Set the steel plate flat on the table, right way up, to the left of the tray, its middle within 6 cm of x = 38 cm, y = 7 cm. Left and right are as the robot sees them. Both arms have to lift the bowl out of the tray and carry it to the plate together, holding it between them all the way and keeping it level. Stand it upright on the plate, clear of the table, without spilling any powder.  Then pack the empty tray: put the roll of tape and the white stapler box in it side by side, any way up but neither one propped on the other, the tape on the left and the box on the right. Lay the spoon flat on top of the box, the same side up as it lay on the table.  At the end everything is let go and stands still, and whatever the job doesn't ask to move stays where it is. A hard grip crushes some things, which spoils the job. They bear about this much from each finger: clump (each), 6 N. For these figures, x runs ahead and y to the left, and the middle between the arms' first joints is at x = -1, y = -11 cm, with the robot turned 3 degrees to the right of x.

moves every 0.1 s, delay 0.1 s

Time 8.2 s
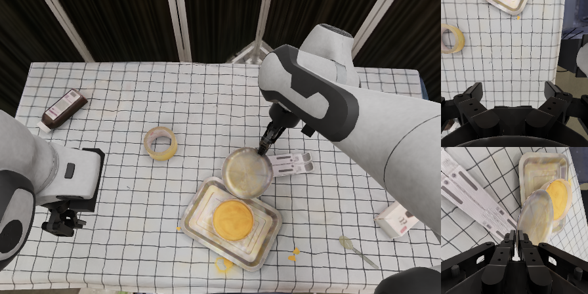C569 R528680314469586460448450431004e563566235 L441642273499600498497498400085e437557156

R414495486500506499496
R415494479500506499496
R417494471500506499496
R420494465500506499496
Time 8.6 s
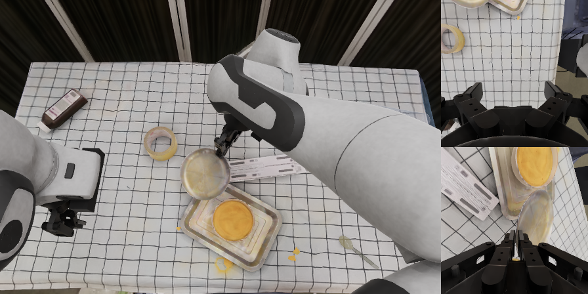C569 R504680311467586462445449434004e557567235 L441642273499600498497498400085e437557156

R422498462500506499496
R424502460500506499496
R439521466500505499496
R452539472501503498496
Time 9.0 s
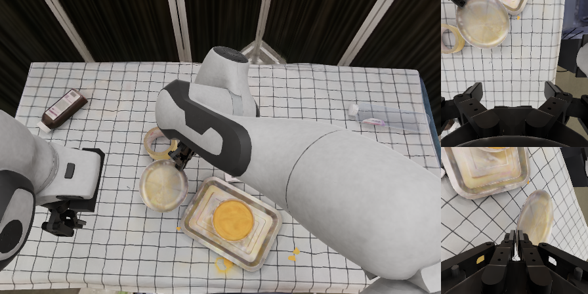C569 R478681302464586463441449437004e550567234 L441642273499600498497498400085e437557156

R474547483
R489547491
R498530496
R502512499
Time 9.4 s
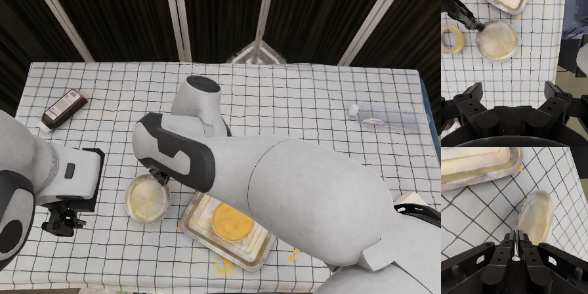C569 R469696296465586464439450439004e545571238 L441642273499600498497498400085e437557156

hold
R501491501
R501490501
R501491500
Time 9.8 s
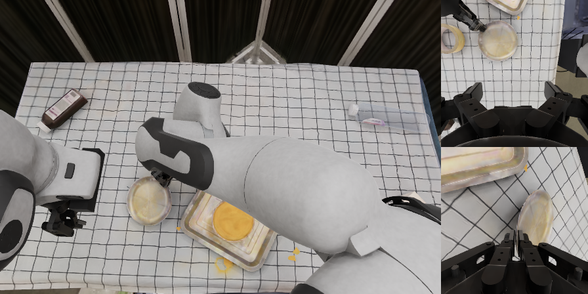C569 R469698296465586464438450440004e544573239 L441642273499600498497498400085e437557156

R501491499
R502493498
R502495497
R502498496
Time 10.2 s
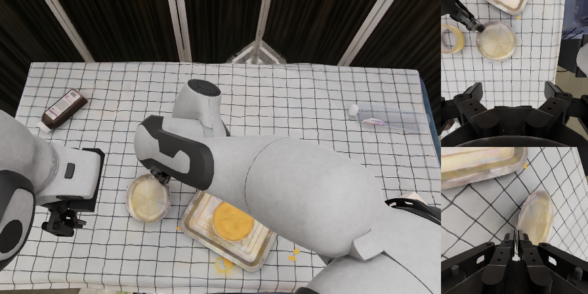C569 R468696298465587465438450439004e544572239 L441642273499600498497498400085e437557156

R502500494
R503501494
R503501495
R502500498
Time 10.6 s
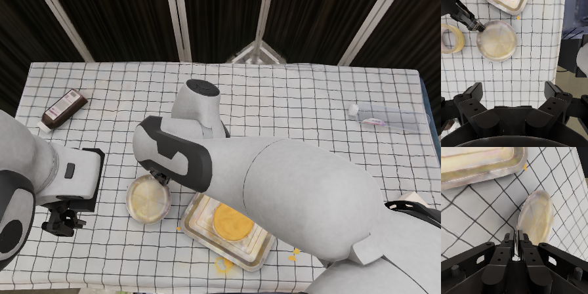C569 R469696297465587465439451438004e544572238 L441642273499600498497498400085e437557156

hold
hold
hold
hold
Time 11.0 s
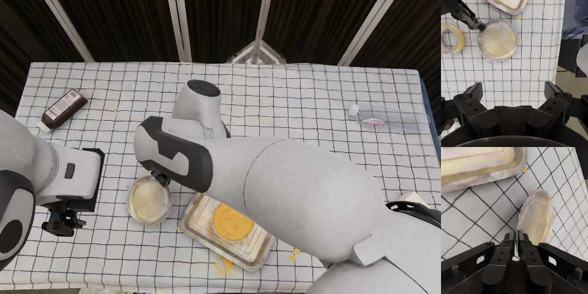C569 R469696296465587465439450438004e544572238 L441642273499600498497498400085e437557156

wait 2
R499508501
R498516501499501501496
R497524502
R496530504
R495535507
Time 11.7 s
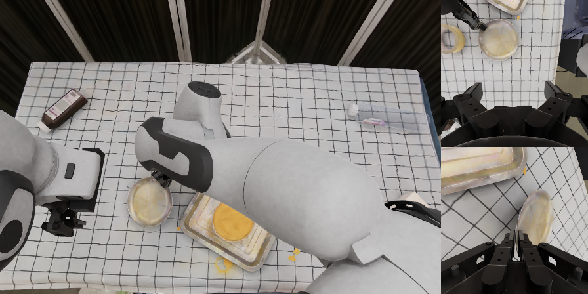C569 R470698295465586463439449439004e544572239 L441642273499600498497498400085e437557156

R493536509
R492532511
R491529511
R491528511
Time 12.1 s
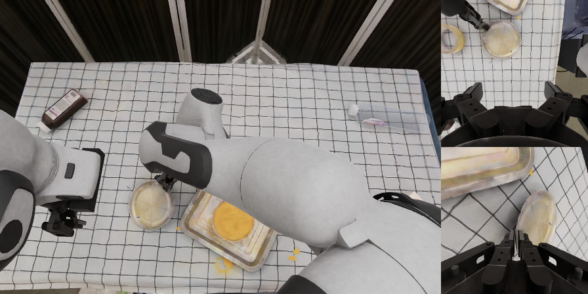C569 R470704295465586462439448440005e543575241 L441642273499600498497498400085e437557156

R492530511
R491527510503501500516
R491523509503501500516
R491520509503501500515
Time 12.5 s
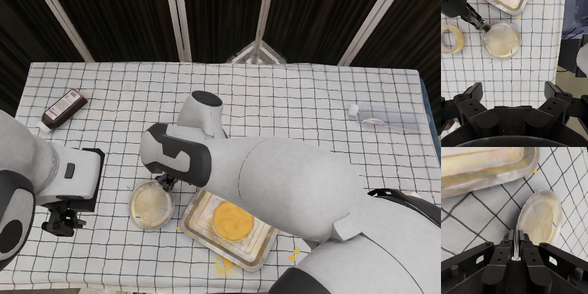C569 R470707295465586462439448440010e543576242 L441642273499600498497498400085e437557156

R491516509502501500506
R498503514503500501500
R504491518503500501500
R525484509508495503500 L510509500500500497500
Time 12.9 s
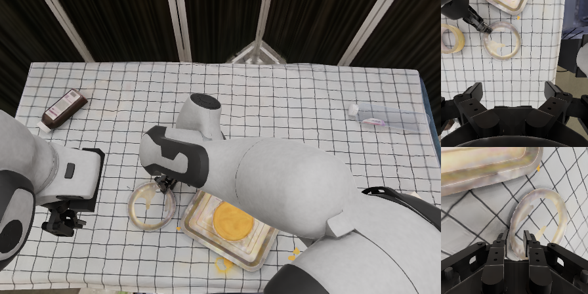C569 R469708296465586463439449439021e543576242 L441642273499600498497498400085e437557156

R546480497513490505500 L521519499500500494500
R566478482518485507500 L539536499500499489500
R578478470521483508500 L553550498500499485500
R583478461523482508540 L562561497500499483500
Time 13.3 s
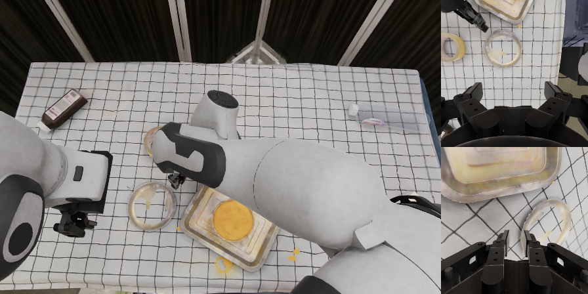C569 R482703297462588471452454425021e548570236 L450648273508600499497499400085e436556158

R584478457524481508540 L566566497500498482500
R584478456524481507540 L567567497499498481500
R584478456525481507540 L566566497499499481500
R584479458525481506540 L564566498499500481500
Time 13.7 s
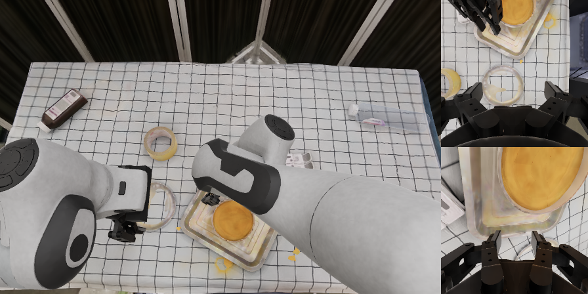C569 R505698287456588482472468410052e556558221 L471666272528596500499501400085e433553169

R583479459525480506533 L563567499499500482500
R579481461525481505524 L558568500499500484500
R574482462523481505515 L554568501499500487500
R547495469517486504505 L539561504499500494500
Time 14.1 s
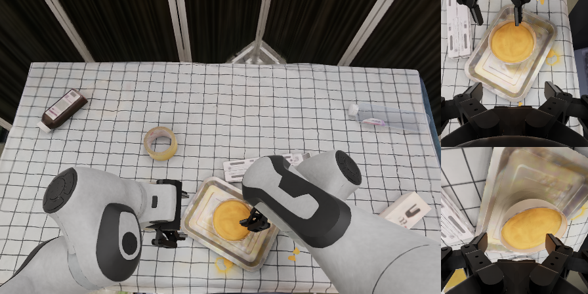C569 R528694277452587496492490401085e559551205 L491682269549587500501500400085e435549188

R523506477511490503500 L528553509500500499500
R504508486505494502500 L515536512
R498507492502496500500 L507522513
R498505498 L501512511
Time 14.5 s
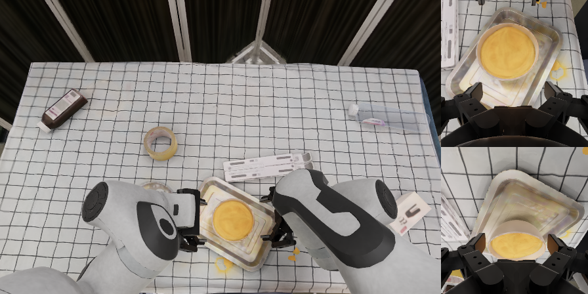C569 R534694272449586500499499400085e560550198 L498693269550586499501499400085e444549202

R498504499 L499506509
R498504499 L499504506
R498504499 L499504504
R499504499 L499504503
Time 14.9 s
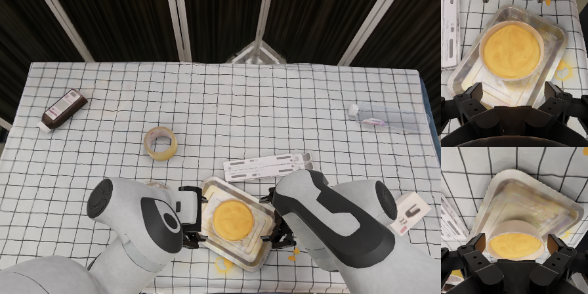C569 R534694271449586500500499400085e560550199 L498695271550587500501499400085e446550205

R500504500 L500504502
R501503500 L500503501
R501502500 L501502501
hold
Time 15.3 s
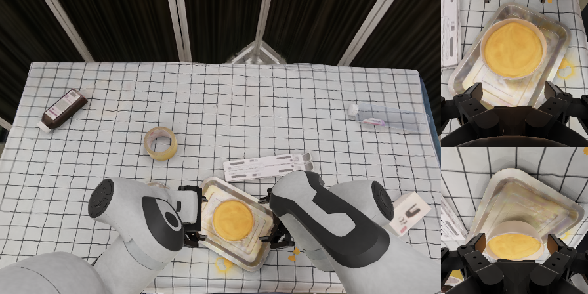C569 R534695271450587499500499400085e560550199 L498696271549587500501500400085e447550206

hold
hold
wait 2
R500509501 L501508499
R498518501 L503518499
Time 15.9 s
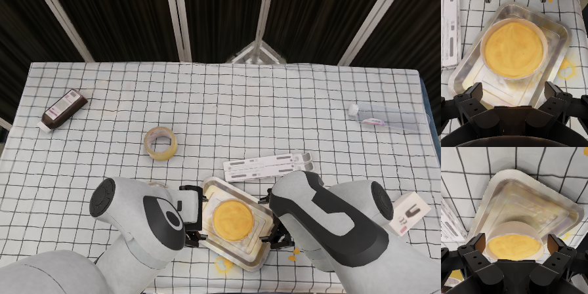C569 R534696271450587500500500400085e560550201 L498696271549587500501500400085e449551208

R496526501 L506526499
R493531501 L508531500500501500500
R488528503 L512529501
R484523505 L515525502
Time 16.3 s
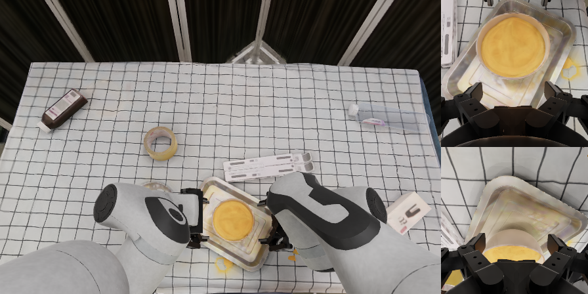C569 R533703270450587500499500400085e560552206 L499702271550586501501501400085e453552212

R481515507 L518518502
R481509507 L518511501
R484504507501499501488 L515506501499501500488
R487502506501499501488 L512503501499501500488
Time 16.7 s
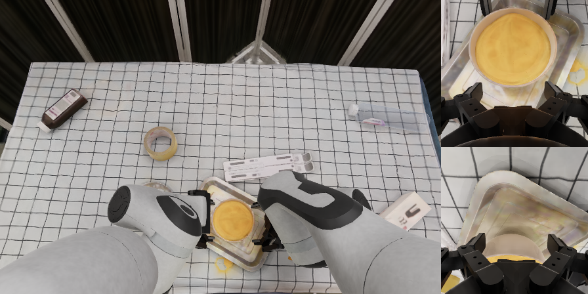C569 R529707270450587499500499400082e561553212 L504707271550587500500500400082e458555216

R491501506501500501479 L508501501500500500480
R490501503500499501488 L509499501500500500488
R490501502500499501489 L509499501500500499490
R487501499499498502500 L511498501
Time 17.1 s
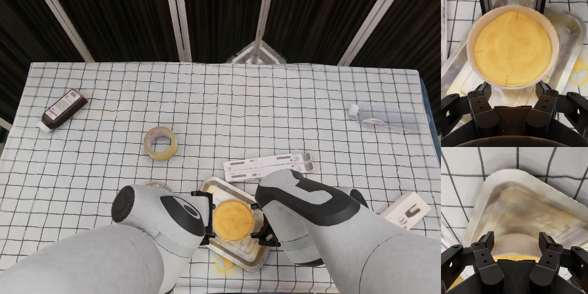C569 R530706272451587502499501400061e560554213 L503708271549587501500500400061e459555217

R487501499498498502500 L511497501
R487501499498498502500 L511497501
R487501499498498502500 L511497501
R487501499498498502500 L511497501
R487501499498498502500 L511497501
R487501499498498502500 L511497501
R488492499498498502500 L511489501
R488484499498498502500 L511481501
R487476499498498502500 L511472501
R487468498 L510464500
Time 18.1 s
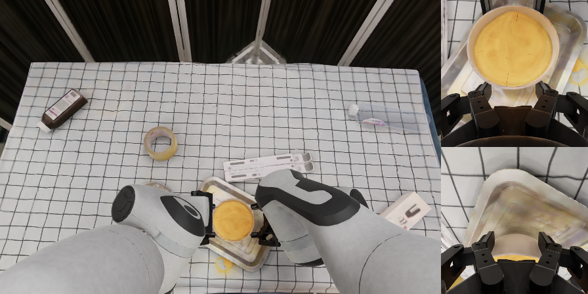C569 R530706272451587502499501400061e560553212 L503707271548587501500501400061e459555216

R480463498498498502500 L504459500
R474462496498498503500 L498457498499500497500
R458469496498498503500 L482463498499500496500
R445478497497498502500 L468469499498500496500
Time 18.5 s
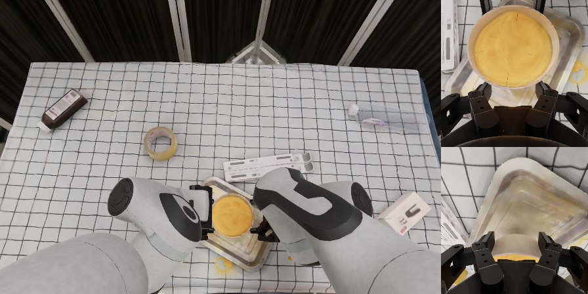C569 R527699275451587503499503400061e559552207 L501700274547589502500502400061e453553212

R434484498497498502500 L457477499498499495500
R429489501497498502500 L452481501497499495500
R428493503497499502500 L451482504498499495500
R429497504497500502500 L452483506499500495500
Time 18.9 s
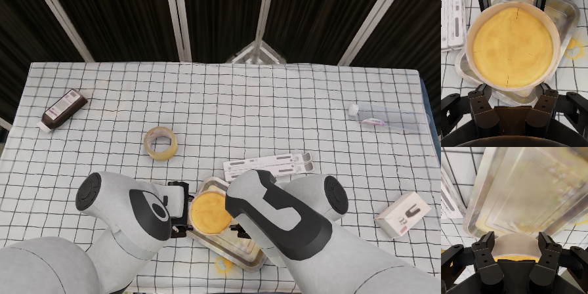C569 R513696276451587502501503400061e556552205 L486698275546589501500501400061e446551209

R429500505497500502500 L452484507499500495500
R429501506497500502500 L453485508500501495500
R429502506496501502500 L453486508500501495500
R429501507496501502500 L453486508500501495500
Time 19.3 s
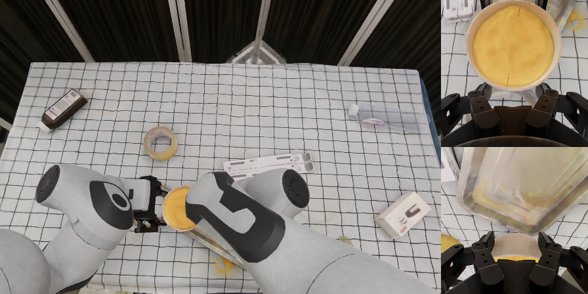C569 R493695279451587502500503400061e552554211 L466698278546589501501501400061e440550208

R429501508497500501500 L453487508499501495500
R430500509 L454487510499501495500
R441506507 L465493508499501495500
R453511505 L476500507499501496500
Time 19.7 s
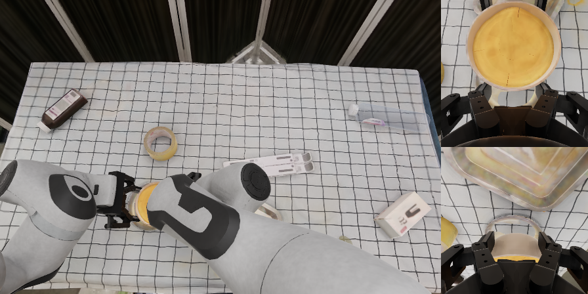C569 R476695282450587502500502400061e548557218 L449697281547588502502502400061e437550209

R468511502497500501500 L492501504498502496500
R479509500497499501500 L503500502497502496500
R486504499 L509497501497502496500
R487500499 L511494501498501496500
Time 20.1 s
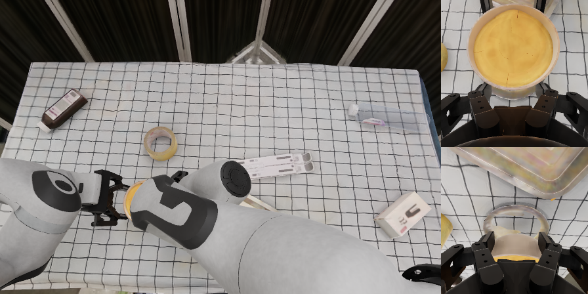C569 R471698283450587501499501400061e546560223 L445699282546589502501501400061e436551211

R488497499 L511493501499501495500
R489496499 L512492501499501495500
R489496498 L512492500499501495500
R489496498 L512492500498501495500
R489503499 L512499501498501495500
R489509500 L512505501498501495500
R489515500 L512512502499500495500
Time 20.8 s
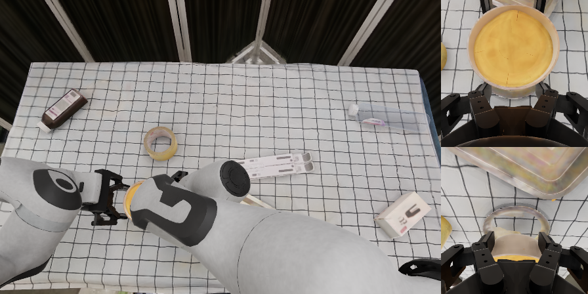C569 R471699283450587501499501400061e546561224 L444699282547588501500501400061e437552213

R488519501 L512516502498500496500
R488518501 L512516503498501496500
R488515502 L512514503498501497500
R488511502 L512511504499501497500
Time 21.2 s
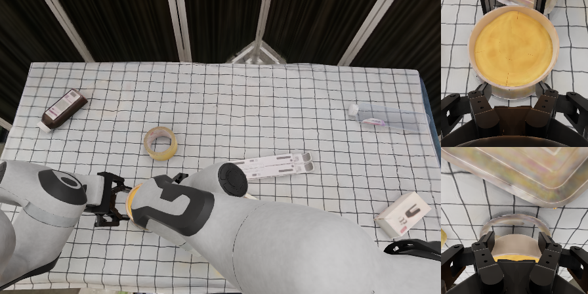C569 R471705283451587500499500400061e545564229 L445705282547588501501501400061e439554219

R488508502 L512508504499501496500
R488506502 L512507503499500496500
R488505502 L512506503499500496500
R493504501 L508503502499500496500
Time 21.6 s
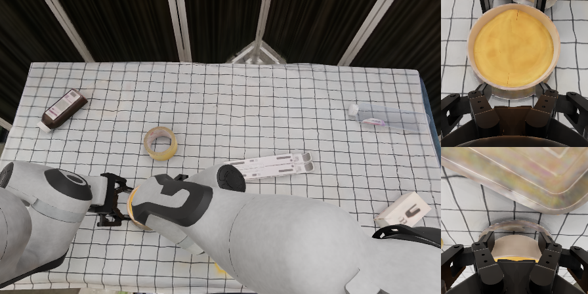C569 R471708283451587501499500400061e544566231 L445708282547588501500501400061e441555223

R497503500 L504501501499500496500
R503500501499499502524 L500498501499500496524
R507498501499499501524 L496496500499500496524
R514485502499500501521 L490485499499500496521
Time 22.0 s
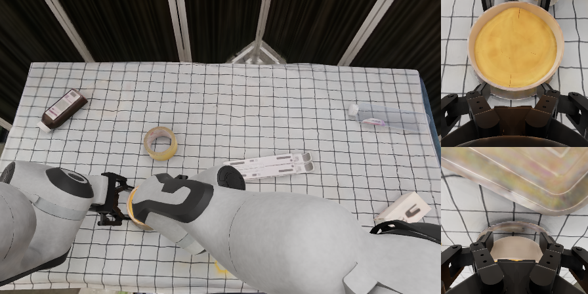C569 R470708283451587500500500400069e545567232 L445709283547588501500501400069e442556225

R521473503500500501512 L484475496498500497511
R544466501500498499500 L486461504498500501500
R565462499501496497500 L492447515498499505500
R586467496501494494500 L514450533499499512500
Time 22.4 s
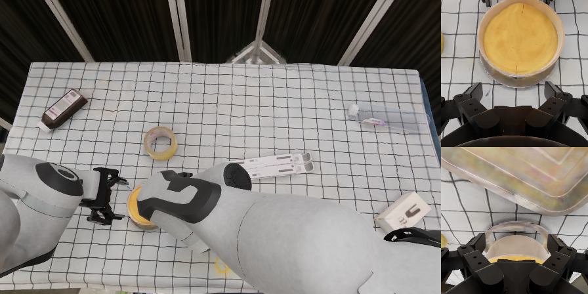C569 R474705284450587500500501400085e547564229 L440705286545589500499501400085e440555222

R598473493501493492500 L532459546499498519500
R603478489501492491500 L545472554499498524460
R603481487501492491500 L551483558498498527460
R601482486501492490500 L546491558498498527460
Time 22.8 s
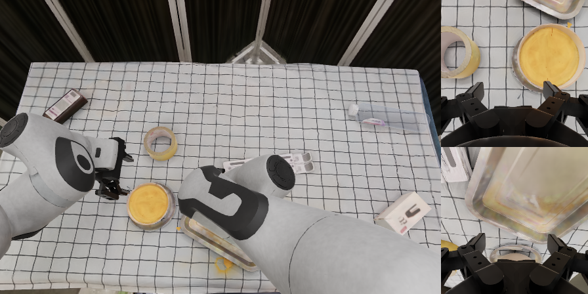C569 R503700284457590499507503400085e554556217 L450690303525597501498502400072e441553216

R599483486501491490500 L537496558498497527467
R597483486501491491500 L520511544498496521476
R596483486501492491500 L508523529498496515486
R596483486501492491500 L496524513497497509500
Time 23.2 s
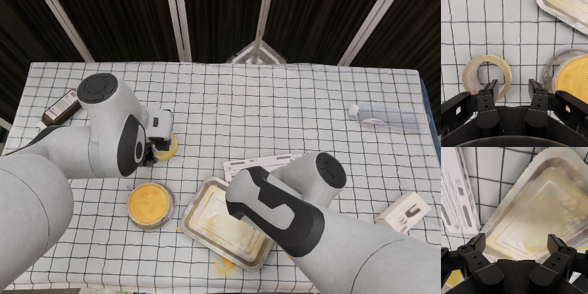C569 R531698283466594498514504401085e559552208 L464689317505600502497503400038e449555222

R596483486501492491500 L489518504497497506500
R595483485501492491500 L488508502498497504500
R594484485500492491500 L490501501499497503500
R593484485500492491500 L491498500500497502500
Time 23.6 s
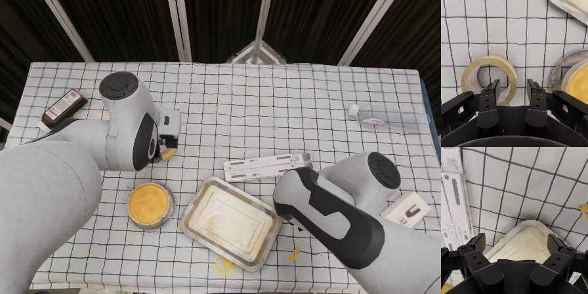C569 R558695281474597499522504403085e563551203 L463694319502600500498500400038e453558227

R593485485500492492500 L490498499500497502500
R593485486500492492500 L492499498
R592485487500493492500 L495499498
R592484489500493491500 L498499497
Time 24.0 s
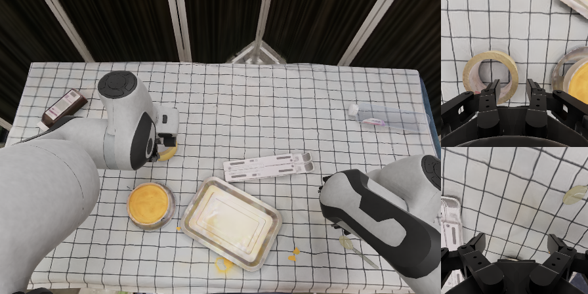C569 R585693279483599499529504405085e568550200 L461694319500600501500501400038e453558228

R592484490500493491500 L501499497
R593486490500492491500 L502499497
R594488490499492492500 L502499497
R592491490498493492500 L501499497
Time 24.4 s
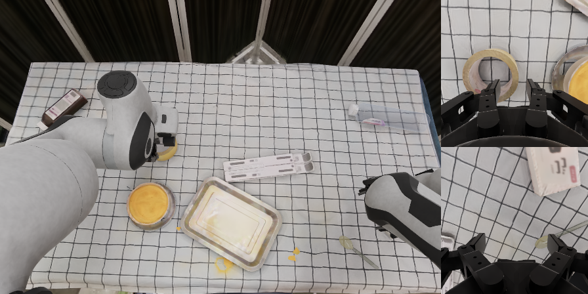C569 R608690277491600501536504407085e571550199 L461694319500600501501501400038e452558228

R589495491498493492500 L501499497
R568507493497495494500 L500499497
R547518494497496496500 L500499498
R528518496497498498500
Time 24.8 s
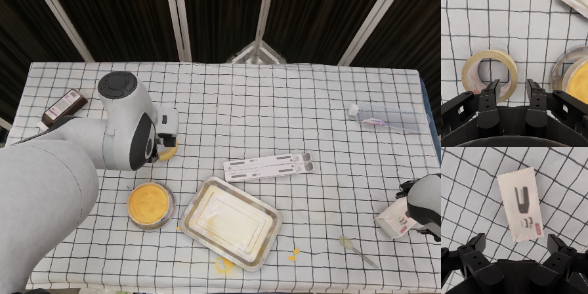C569 R630688275498600502541503409085e576551202 L461694319500600500500500400038e452558227

R517514497498498498500
R514506497
R513500497
R512497497
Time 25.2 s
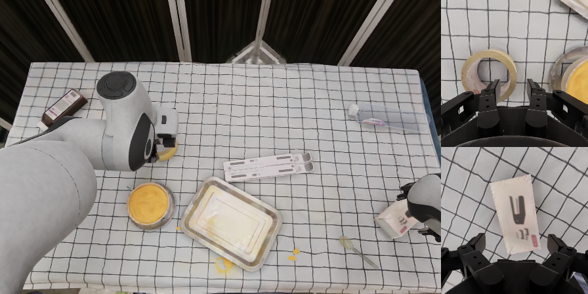C569 R632693275498600500543501410085e580553206 L461693318500600500501500400038e452558227

R512497497
R511498496
R508499496
R504500497
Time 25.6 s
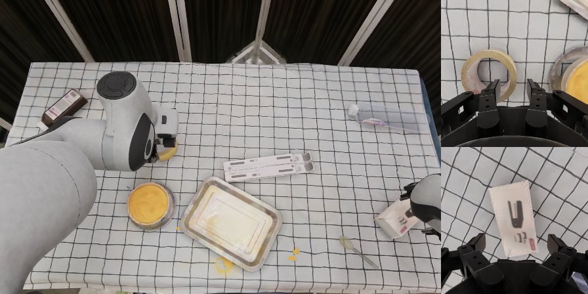C569 R635692275499600500543501410085e580553206 L461694318500600500501500400038e452558227

hold
hold
hold
hold
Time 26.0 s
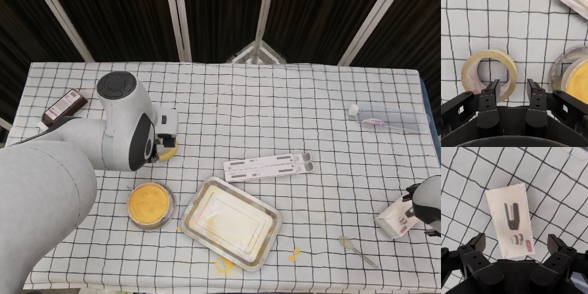C569 R636692274499600500543500410085e580553206 L461694318500600500501500400038e452558227

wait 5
R501505504500495500500
R503511507500490500500
R506519511500484500500 L500511503
R509525514500481500500 L501522507499501501500
R508532512500485500500 L501532507
R507537509500490500500 L502540509
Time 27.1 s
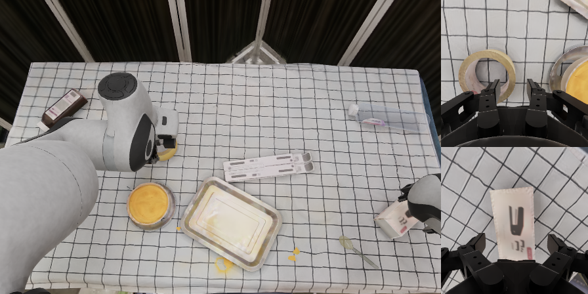C569 R636697276500600499554499416085e583555210 L461695318500600499500499400038e453559228

R505534506500494500500 L502538510
R504529505501497501500 L501533511
R504516505501498501460 L501520511502500499462
R504505505502499501460 L501509512502500499462
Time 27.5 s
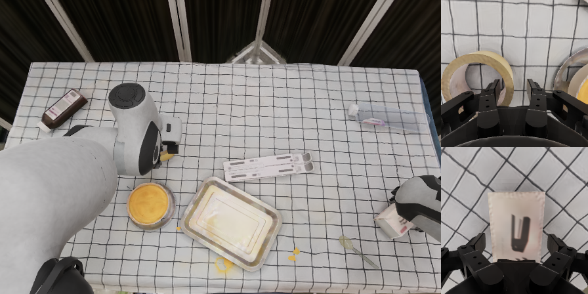C569 R637707277500600498559498419082e587559217 L461706317499600497500497400034e455562234

R504497505502499501460 L502501512503500499466
R503493504502499501460 L502498511503501499476
R502492503502499501460 L502497509502501499485
R501492502502499501460 L501497507502501499488
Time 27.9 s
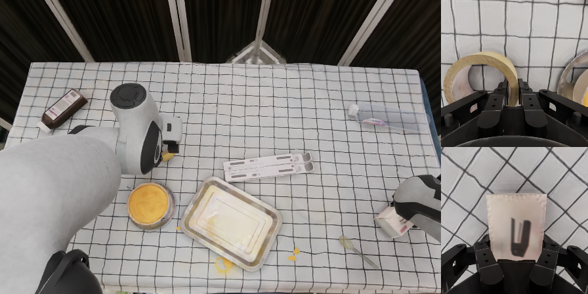C569 R638707278501600498559498419056e587560218 L461706318499600498501498400012e456563235

R497480501502498501460 L502487506502501499488
R493468501502498501460 L502476505502501499488
R468467497502495501490 L511469493
R441470491501493502490 L518465480
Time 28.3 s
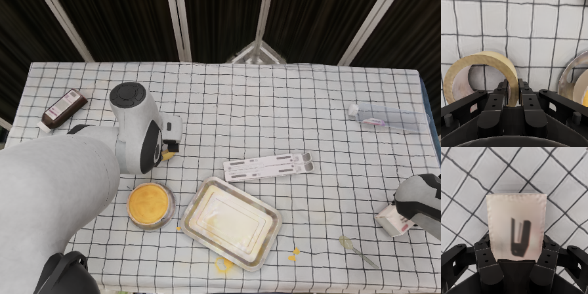C569 R637705279501600499559499420056e586559217 L462704319499600499500499400012e455562234

R417477485500490502490 L521469473
R403482480499490501490 L521475469
R400483478500490500490 L513483476
R403483478501491500490 L505488485
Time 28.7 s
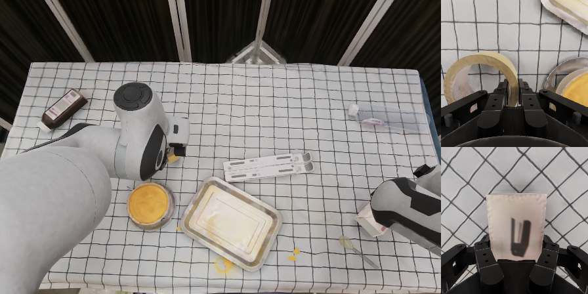C569 R616701278499600498567499426056e578554211 L468697314500600499498499400012e454558227

R407483478502491499490 L500492492
R410484479503492499490 L498494497
R411485480503492499490 L499494498
R411486481503492499490 L500494499
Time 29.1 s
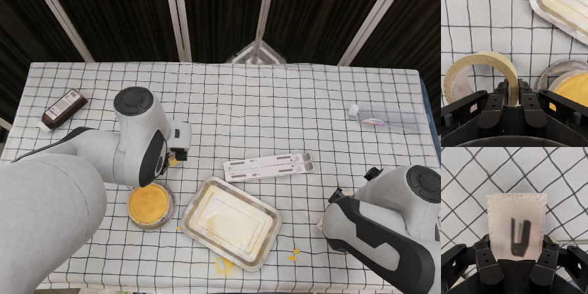C569 R588700274499600497575498434056e569551203 L468696311500600499499499400012e453557225

R411486481503492500490 L501495499
R412487482503493500490 L501496498
R412487482503493501490 L501498498
R413488483503493501490
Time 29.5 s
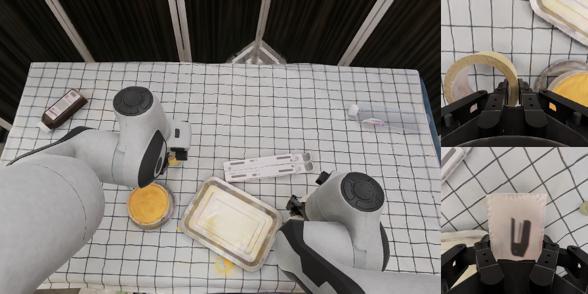C569 R556698270500600498583498444056e561549195 L468695311500600500500500400012e452556223

R417489483502493501490
R420490484502494500490
R442500488501496501490
R460509493
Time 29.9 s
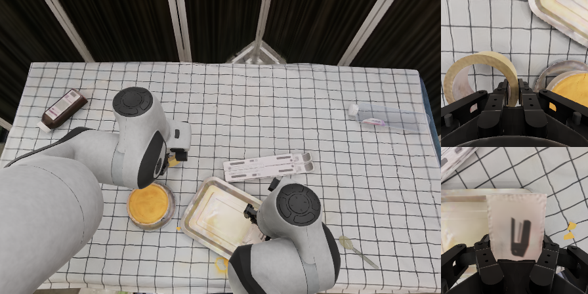C569 R532697266501600500588499452056e556549193 L468694310500600500500500400012e452556223

R481510498
R492509501
R496505503
R497502504
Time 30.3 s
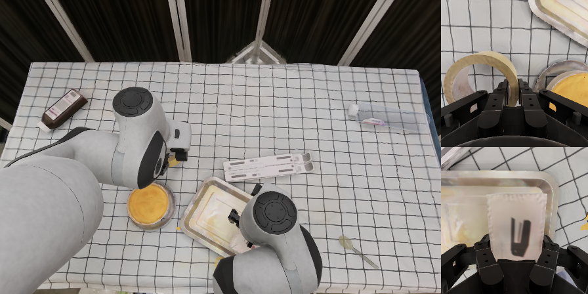C569 R527699264500600499588499452056e555550195 L468694310500600500500500400012e452556223

R498499504
R499499503
R501499502
hold
